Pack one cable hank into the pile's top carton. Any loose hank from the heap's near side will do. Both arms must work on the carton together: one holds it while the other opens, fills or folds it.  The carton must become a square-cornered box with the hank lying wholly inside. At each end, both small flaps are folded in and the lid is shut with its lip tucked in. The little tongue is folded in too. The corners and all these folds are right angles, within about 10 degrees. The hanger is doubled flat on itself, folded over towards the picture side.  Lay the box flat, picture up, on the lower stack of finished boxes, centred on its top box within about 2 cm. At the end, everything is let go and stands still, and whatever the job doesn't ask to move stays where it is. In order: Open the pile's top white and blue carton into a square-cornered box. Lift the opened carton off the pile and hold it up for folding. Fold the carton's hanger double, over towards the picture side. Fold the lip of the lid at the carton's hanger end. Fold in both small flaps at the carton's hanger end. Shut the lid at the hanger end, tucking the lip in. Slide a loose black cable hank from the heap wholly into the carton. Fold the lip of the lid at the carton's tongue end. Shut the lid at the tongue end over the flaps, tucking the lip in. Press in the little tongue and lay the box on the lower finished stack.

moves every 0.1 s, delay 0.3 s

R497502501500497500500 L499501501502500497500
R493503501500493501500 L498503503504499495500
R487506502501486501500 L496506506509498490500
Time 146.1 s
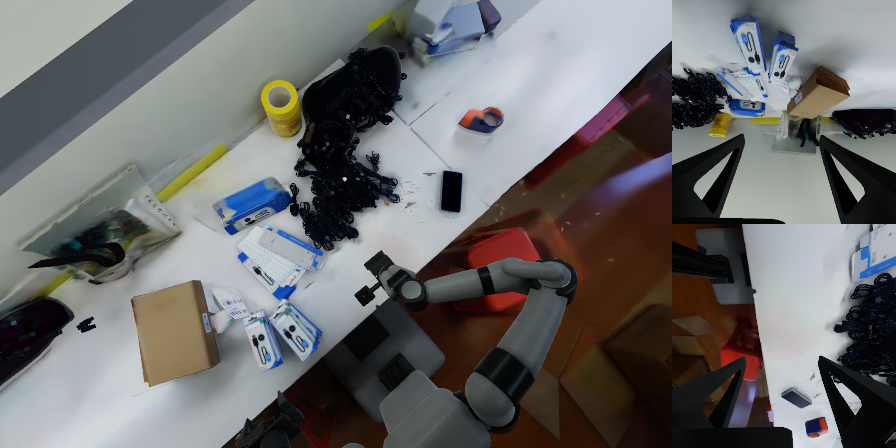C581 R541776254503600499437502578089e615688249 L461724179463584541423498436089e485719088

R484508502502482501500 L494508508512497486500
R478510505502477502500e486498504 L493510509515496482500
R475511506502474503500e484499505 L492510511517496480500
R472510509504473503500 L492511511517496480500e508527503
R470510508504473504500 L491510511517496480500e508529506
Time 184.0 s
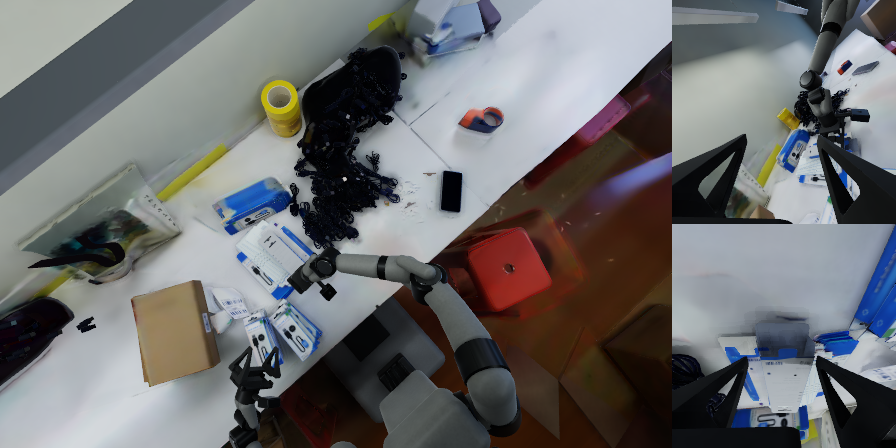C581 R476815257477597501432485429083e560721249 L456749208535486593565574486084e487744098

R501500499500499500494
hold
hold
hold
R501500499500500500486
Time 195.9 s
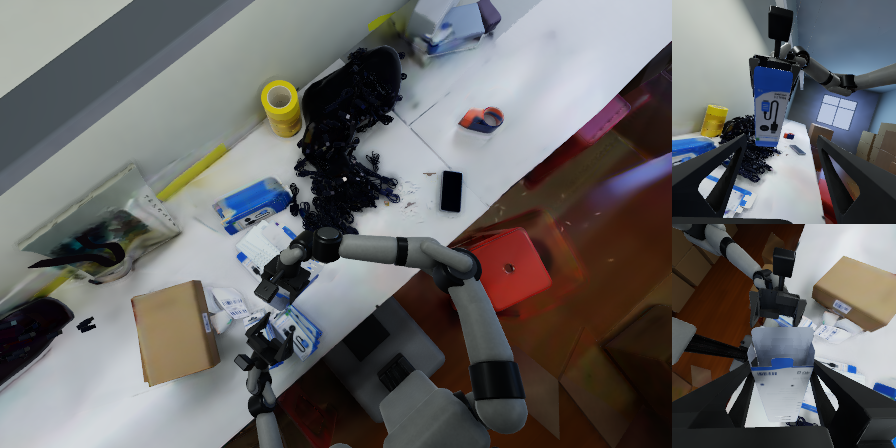C581 R468739240474567431416520550061e568694256 L466752224546459579576472441084e477741108

R498487500495507498490 L510489517
R499491501497505499504 L509490513
R499492501499503499500 L506493510
R499495501500502499490 L504496506
R498497502 L503497503
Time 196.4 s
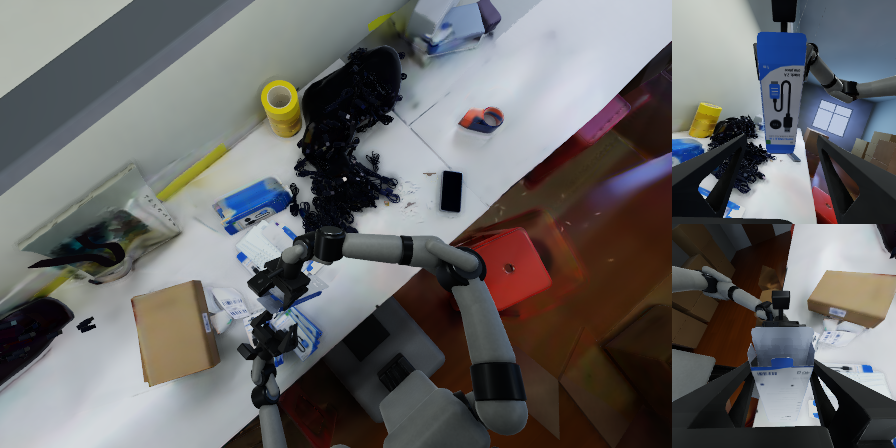C581 R466730238466559427427533560061e570692256 L469749230545457578572466440084e477742111

R499498502500501501504 L502499501
R499498501 L502499501
R499497501500500501490 L502499501
hold
R500500501500500500504
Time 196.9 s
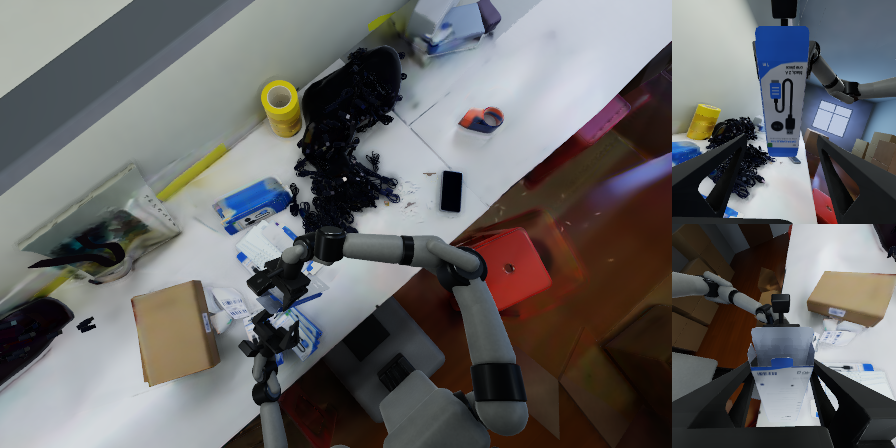C581 R466729238465559427428533561061e570692256 L470748232545456578572467440084e477743112

hold
R500500500500500500490
hold
R500500500500500500504 L501499504501501499500
L503498507
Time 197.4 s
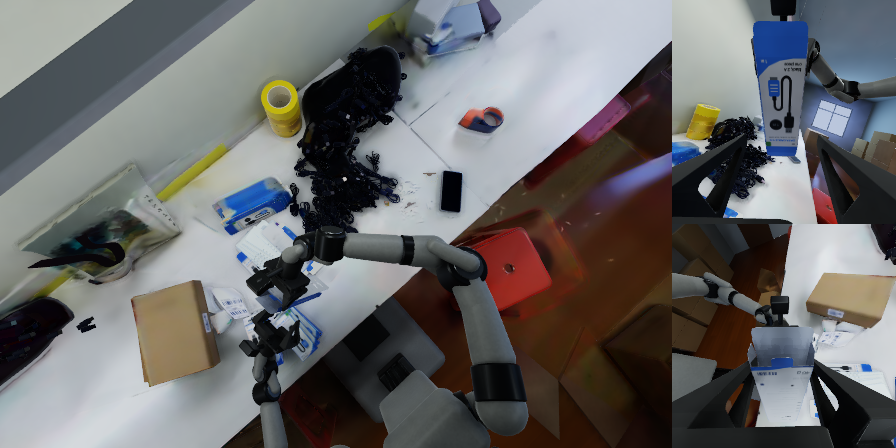C581 R466728238464558427428533561061e570692256 L470748232545456578572467440084e477743112

R500500500500500500490 L506496513
L507496518499501500500
R500500500500500500504 L509493521499501499494
L508491521500500500494
R500500500500500500490 L508492517500500500491
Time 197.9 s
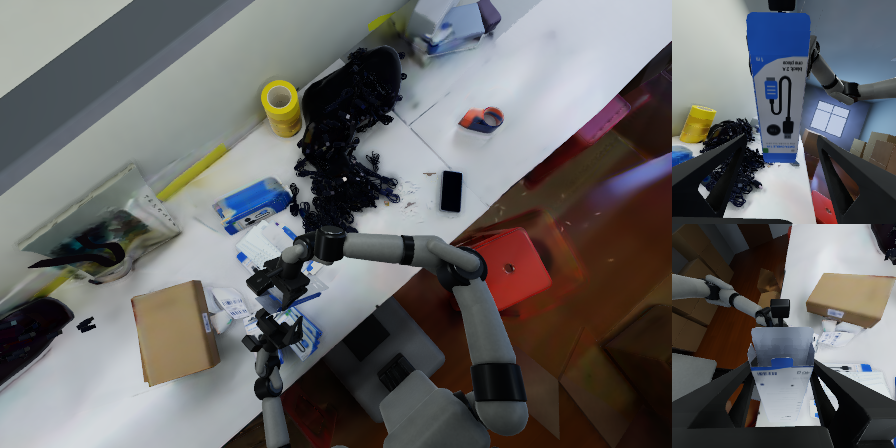C581 R466728238464558427428533561061e570692256 L473746236546455577571467438084e477745115

L507492514500500500495
R500500500500500500504 L503496507500500500472
L500499502500500500474
R500500500500500500490 L499501500500500500486
L499501500500500500486
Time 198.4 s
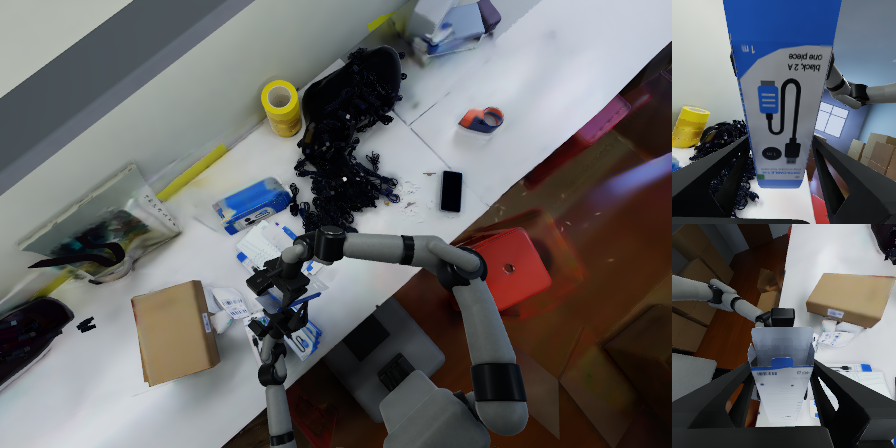C581 R466728238464558427428533561061e570692256 L478742245547456577570466438067e477747121

R500500500500500500504 L499501500500500500486
hold
R500500501500500500490
hold
R500500499500500500504
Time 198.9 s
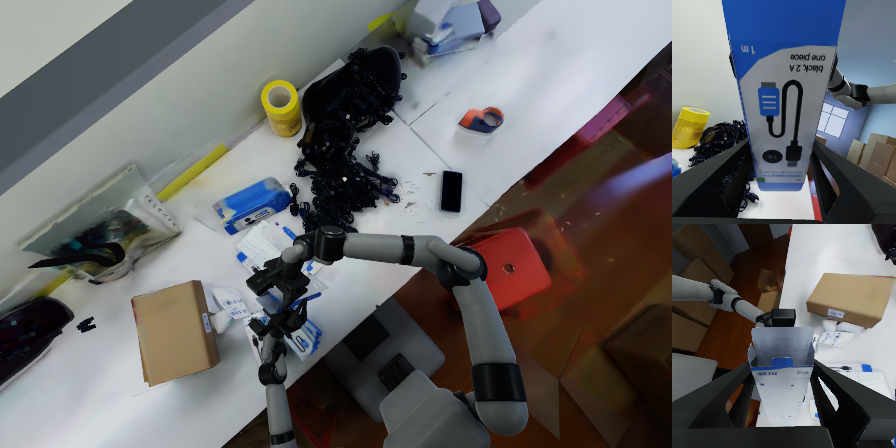C581 R466728238465558427428533561061e570692256 L478742245546455577570466438061e477747121

R500500499500500500514
R500501500500500500513
R500501500500500500509
hold
hold
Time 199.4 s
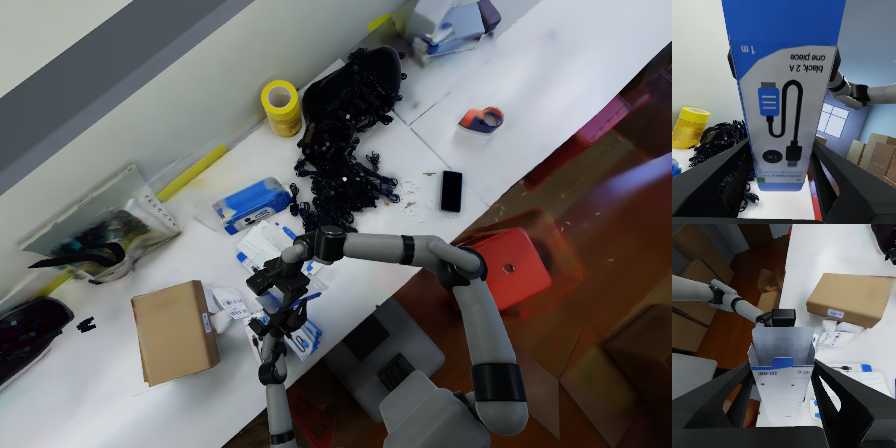C581 R466728238464558427428533561068e570691256 L478742245546455577570466438061e477747121

hold
R504493510
R509487520
R513497524497504507500 L497501499500499497490
R515511523496507515500 L493502499501498495490
R520529520492509518492 L492501500502497491490
R522538521490511519492 L491500501502496489490
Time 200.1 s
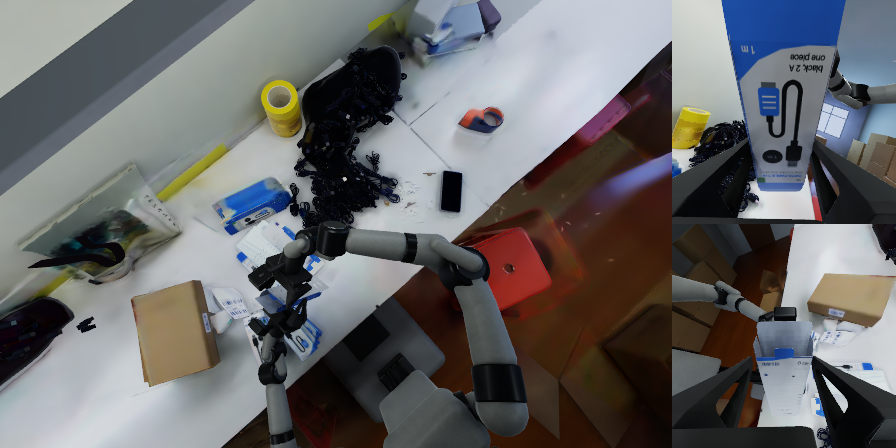C581 R468725242463557426428532561073e573692256 L478742245546455577570466438061e478748122

R521532523490512519489 L491499502502496487490
R521527523491511518494 L490498502503496486490
R520523521493510517487 L489498502503495484490
R520522519493510516490 L489498502503494483490
R520518515493510515483 L489498502503494482490
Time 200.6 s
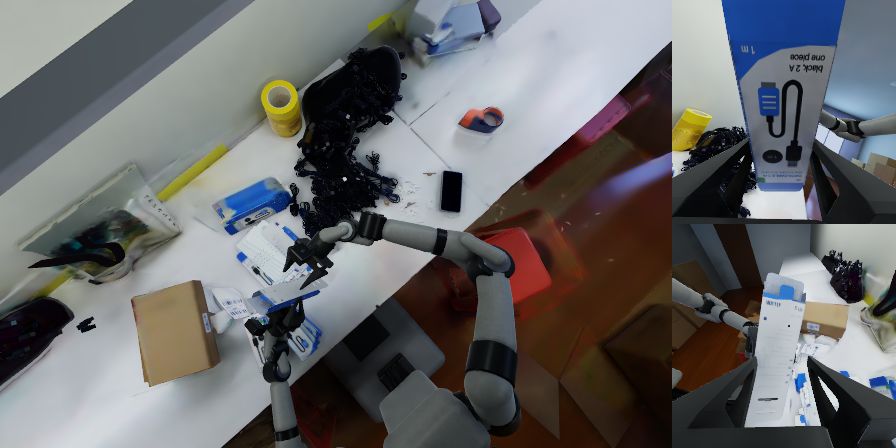C581 R476736252436530430430515570060e592707258 L474741246535446577566457439061e481751122

R520516514493510515488 L489497502504494482490
R521513514494509515483 L489495502504495482490
R522511515495509515489 L489494502504495483490
R516507509496507508486 L490495502504495484490
R510505502498504501492 L490495502504495485490
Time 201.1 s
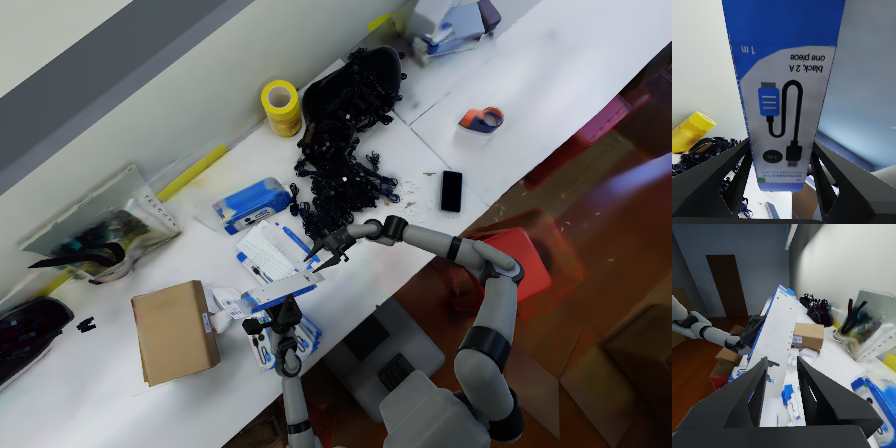C581 R486744260420501440440503580033e604719254 L468741247510436576556440443061e487757124

R503496501500502498500 L491496501503496486490
R500490502500500498500 L493496501503496488490
R499492503500499496500 L495497500503497491490
R500494502500499496500 L497497500502498493490
R500497500 L498497499501499496490
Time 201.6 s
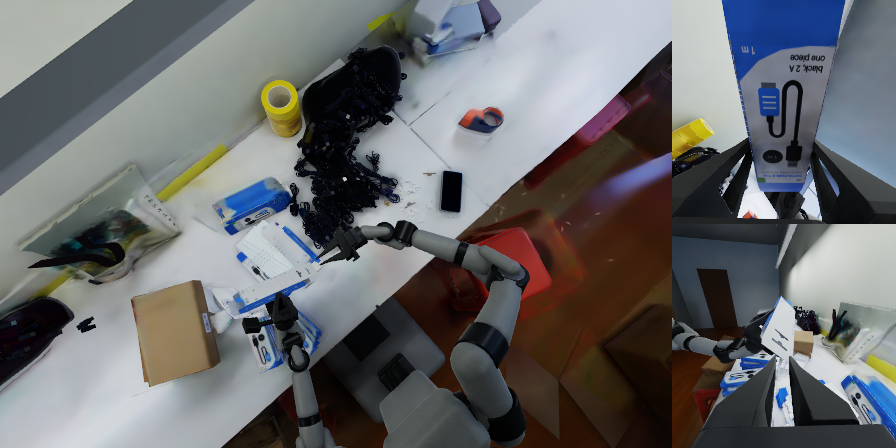C581 R491746264415492447447501585016e609723251 L462740248488433573544430444061e493761127

L499497499501499497490
R500502497 L500498499
R501502497 L500498499
R501502498 L500498499
L500498499
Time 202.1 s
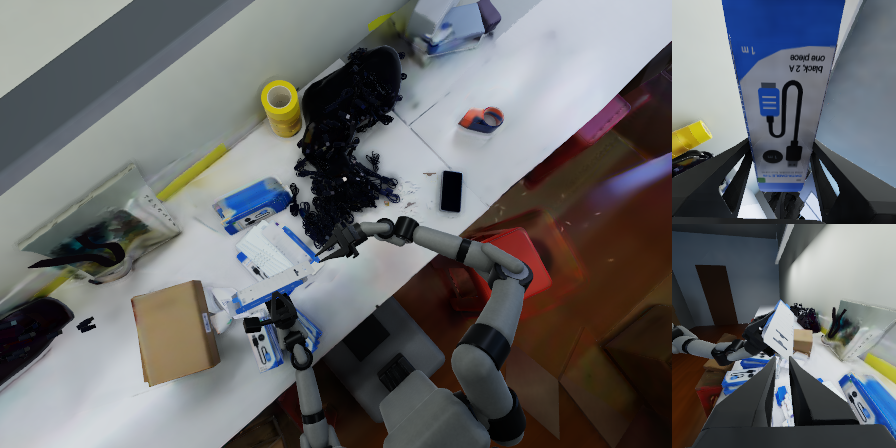C581 R491743265415496447447501585016e609720252 L461740249481433572540428444061e496763128

hold
hold
hold
hold
hold
